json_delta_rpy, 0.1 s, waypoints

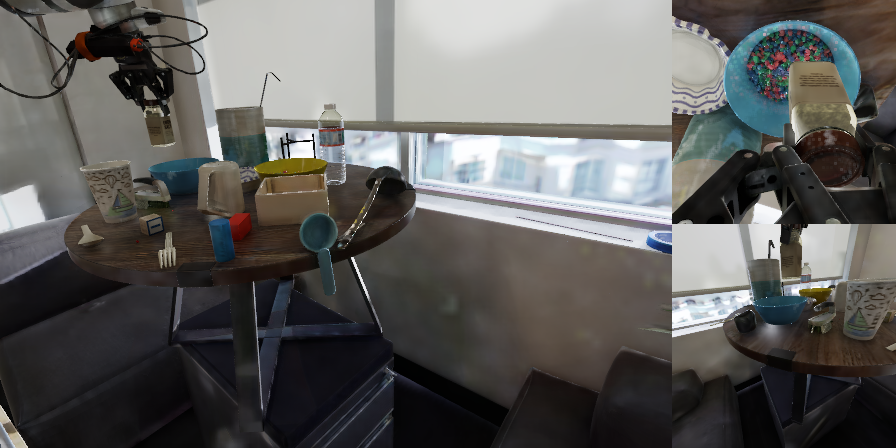R 537 241 204, 29 15 -94, -47 88 0, 44. Camera 70 -610 241, 75 55 -37, 58 -81 -5

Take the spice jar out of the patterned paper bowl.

{"arm": {"position": {"x": -53.2, "y": 43.7, "z": -1.1}, "rotation": {"roll": 0.1, "pitch": -0.6, "yaw": -1.6}, "grip": 0.05}}
